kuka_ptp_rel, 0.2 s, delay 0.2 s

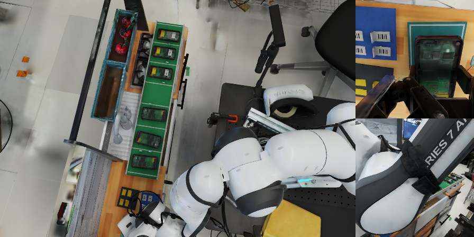R joints 18 65 16 -86 -45 153 57, 586 385 50, 17 1 -99, -14 99 -1, 59. Camera 455 201 1291, 5 -24 -97, -98 -19 0

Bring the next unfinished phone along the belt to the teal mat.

PTP_REL {A1 0.14, A2 0.84, A3 -0.20, A4 0.66, A5 -0.11, A6 0.24, A7 0.03}
GRIP(18.6)
